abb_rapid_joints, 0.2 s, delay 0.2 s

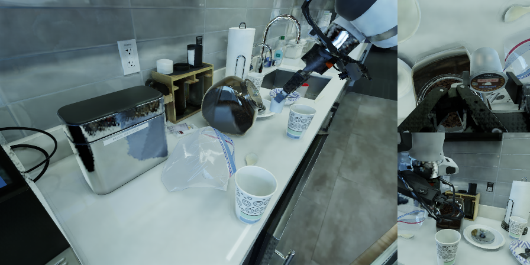R joints 14 -21 -11 -154 40 149 -55, 466 79 178, 32 42 -85, -47 85 24, 49. Camera 82 568 413, 74 -39 -54, -46 -89 1
MoveAbsJ [14.0,-20.9,-11.0,-153.7,40.2,148.8,-54.9], vmax, fine, tool0;
g_MoveTo 48.9;

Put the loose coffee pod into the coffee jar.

MoveAbsJ [8.9,-18.3,-9.0,-151.9,61.3,148.2,-82.9], vmax, fine, tool0;
g_MoveTo 9.7;
